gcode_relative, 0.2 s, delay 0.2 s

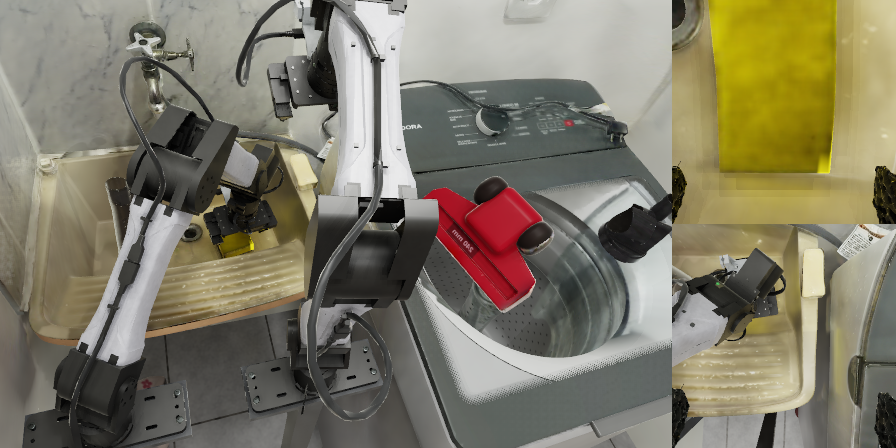R 271 -188 835, 45 0 -89, 1 -100 1, 94. L 397 -95 406, 23 6 -97, 18 -98 -2, 94. Camera -250 1 1253, 57 -29 -77, -29 -95 14

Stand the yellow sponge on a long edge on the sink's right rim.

T2 G91 G1 X0.8 Y0.2 Z-0.3
